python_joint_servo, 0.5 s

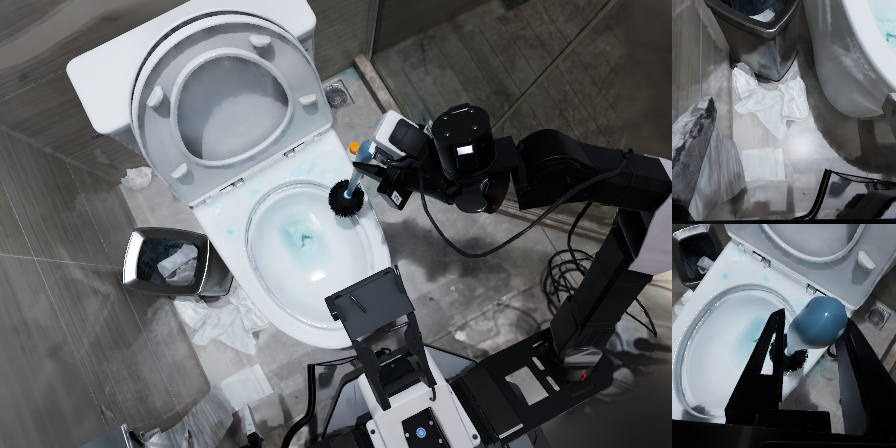R joints 64 85 -110 34 -37 -12, 408 -89 791, 68 45 -58, 56 -83 1, 28. L joints 1 2 -1 1 1 1, 137 321 569, 82 -1 -57, -2 -100 -1, 101. Camera 245 38 1352, 16 -8 -98, -43 -90 0
right.servo_j([1.113, 1.476, -1.918, 0.594, -0.640, -0.205])
right.gripper.move(0.028)
left.servo_j([0.018, 0.034, -0.020, 0.025, 0.009, 0.015])
left.gripper.move(0.101)

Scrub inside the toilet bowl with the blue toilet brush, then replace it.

right.servo_j([1.125, 1.535, -1.705, 0.354, -0.538, -0.273])
right.gripper.move(0.000)
